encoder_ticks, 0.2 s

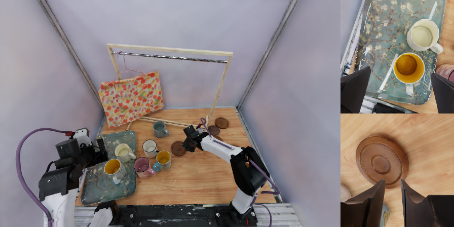R joints 31 104 69 -28 9 65, 355 -86 67, 46 9 -88, -50 -79 -35, 25. L joints 14 50 69 -60 -2 -1, 213 364 281, 72 21 -66, 27 -96 0, 90. Camera -55 1 873, 66 1 -75, -1 -100 -3
2401,3234,2838,1725,2153,2784,25,2205,2617,2836,1360,2025,2038,90

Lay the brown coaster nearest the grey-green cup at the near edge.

2405,3222,2815,1728,2152,2765,25,2205,2617,2836,1360,2025,2038,90
